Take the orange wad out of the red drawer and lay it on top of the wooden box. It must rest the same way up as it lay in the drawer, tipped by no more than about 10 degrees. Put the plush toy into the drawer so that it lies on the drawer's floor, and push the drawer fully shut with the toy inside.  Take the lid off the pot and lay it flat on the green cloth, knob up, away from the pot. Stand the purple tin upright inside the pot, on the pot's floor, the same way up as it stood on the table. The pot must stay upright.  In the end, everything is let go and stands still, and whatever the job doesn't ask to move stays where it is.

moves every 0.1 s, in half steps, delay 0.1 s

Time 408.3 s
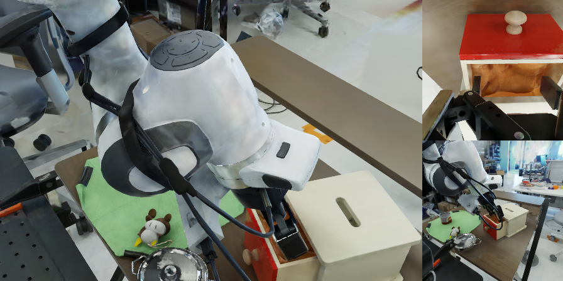C540 R531632349539591510475500597073e443489323

R497498507
R499498504
hold
hold
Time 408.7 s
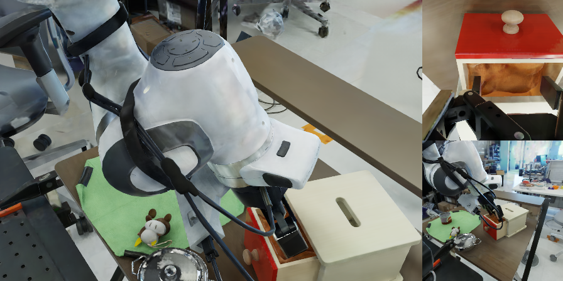C540 R531632350539591511474500596073e443489322

R498508499
R498516499
R498528499
R500538500
R502538501
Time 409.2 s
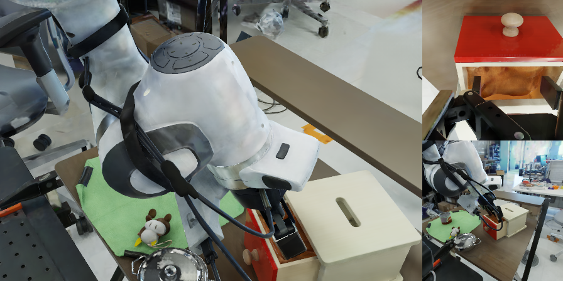C540 R531633350539592511474500596073e444490322

R503536499
R503524499
R503514499
R502508501
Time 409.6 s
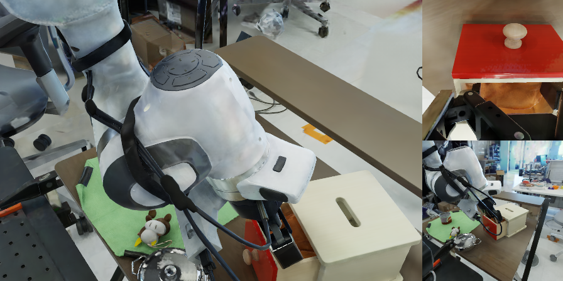C540 R530638350538592511473500596073e446493323

R502504501
R502502501501500498460
R500504500501500498460
R500504500500502500460
